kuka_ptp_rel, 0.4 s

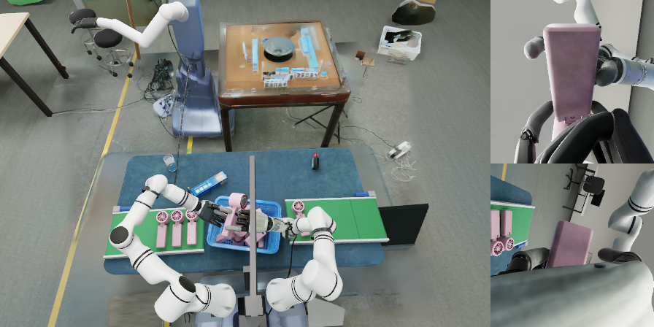R joints 63 -102 10 -65 -125 110 -10, 233 63 396, -4 98 -19, -31 17 94, 63, tips -1 86 132, -12 136 155, -14 79 84, -31 80 76, -48 86 70. L joints -50 -64 -68 -70 -144 87 110, 286 49 395, -10 -94 33, -1 -33 -95, 45, tips 16 87 129, 34 130 146, 27 79 92, 41 82 81, 57 89 63. Camera -125 12 1394, 54 -3 -84, -8 -100 -2

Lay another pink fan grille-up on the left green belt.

R: PTP_REL {A1 -2.69, A2 2.32, A3 -1.69, A4 -4.00, A5 -2.43, A6 0.95, A7 -2.32}
R: GRIP(69.4)
L: GRIP(0.0)
